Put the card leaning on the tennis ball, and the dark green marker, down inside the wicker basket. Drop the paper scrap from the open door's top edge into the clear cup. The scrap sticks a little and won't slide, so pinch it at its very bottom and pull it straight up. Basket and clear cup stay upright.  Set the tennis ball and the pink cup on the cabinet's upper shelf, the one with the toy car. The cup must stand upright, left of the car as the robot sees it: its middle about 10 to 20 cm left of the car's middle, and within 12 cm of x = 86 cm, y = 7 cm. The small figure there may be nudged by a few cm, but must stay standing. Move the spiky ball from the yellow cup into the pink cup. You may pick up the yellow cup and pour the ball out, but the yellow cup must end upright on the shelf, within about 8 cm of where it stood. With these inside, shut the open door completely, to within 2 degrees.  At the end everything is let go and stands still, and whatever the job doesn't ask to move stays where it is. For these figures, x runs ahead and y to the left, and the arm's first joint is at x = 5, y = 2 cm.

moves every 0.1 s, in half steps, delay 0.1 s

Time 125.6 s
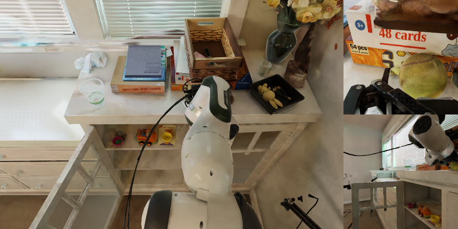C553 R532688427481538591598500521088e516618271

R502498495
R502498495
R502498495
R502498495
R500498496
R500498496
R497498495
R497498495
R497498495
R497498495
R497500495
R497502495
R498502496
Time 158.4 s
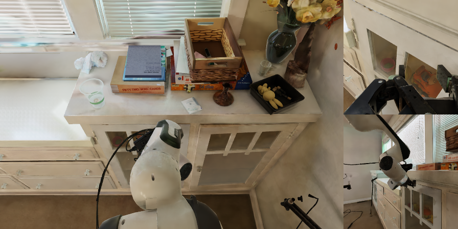C553 R467726385447548570577494563060e498612262

R496482444504498498529
R496486448504498498522
R497488450505498497520
R496488448505498497510
R496486448
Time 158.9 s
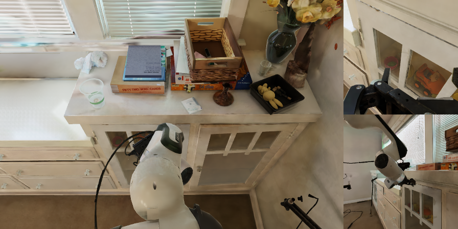C553 R467724381447548570577494563089e499610258

R496484448
R497484454
R496486460
R496490464
R496492469
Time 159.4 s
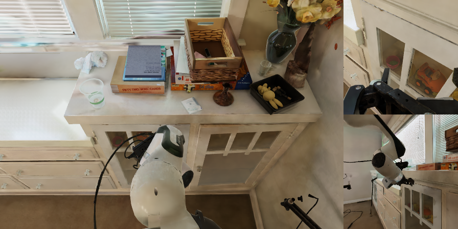C553 R467723379446548570577494563089e499609255

R496494469
R496494470
R496494473
R497492481
R499492489
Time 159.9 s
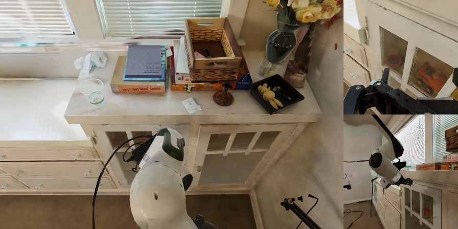C553 R466723375447547570577492564089e500608253

R501496497
R504500503
R503504505
R503504505
R500504504
